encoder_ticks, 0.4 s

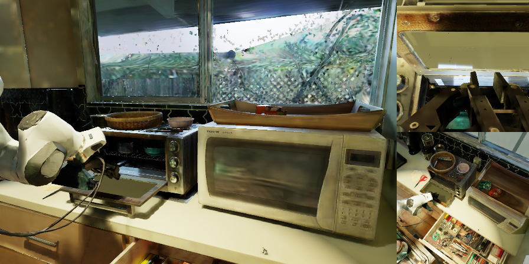R joints 14 -1 -9 -152 0 200 -2, 591 51 130, 73 7 -68, -10 100 -1, 27. Camera 25 -605 436, 86 48 -19, 48 -88 -1
2203,2034,1948,319,2048,4322,2030,27

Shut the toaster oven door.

2164,1902,1990,179,2119,4293,1943,26
